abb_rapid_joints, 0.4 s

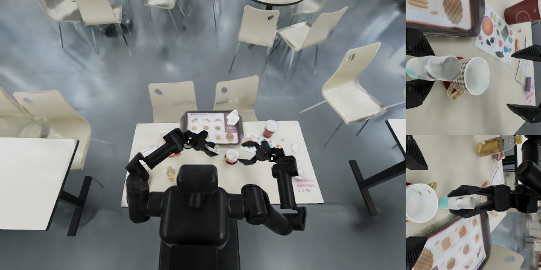R joints 16 -40 -19 -114 -17 18 80, 382 -244 114, 23 84 -50, 96 -26 0, 99. L joints -45 25 -58 -90 15 31 -56, 418 -106 45, -8 -76 -64, -99 11 1, 35. Camera -172 -34 1351, 48 1 -88, 2 -100 -1
T_ROB_R: MoveAbsJ [16.3,-39.9,-19.3,-113.6,-16.6,18.0,79.9], vmax, fine, tool0;
T_ROB_R: g_MoveTo 98.6;
T_ROB_L: MoveAbsJ [-44.9,25.2,-57.8,-90.0,15.0,31.1,-55.9], vmax, fine, tool0;
T_ROB_L: g_MoveTo 35.3;

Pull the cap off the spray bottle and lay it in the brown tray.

T_ROB_R: MoveAbsJ [10.1,-38.4,-12.5,-112.0,-17.6,18.3,78.5], vmax, fine, tool0;
T_ROB_R: g_MoveTo 98.4;
T_ROB_L: MoveAbsJ [-45.0,25.1,-57.8,-90.0,15.0,31.1,-55.9], vmax, fine, tool0;
T_ROB_L: g_MoveTo 0.0;
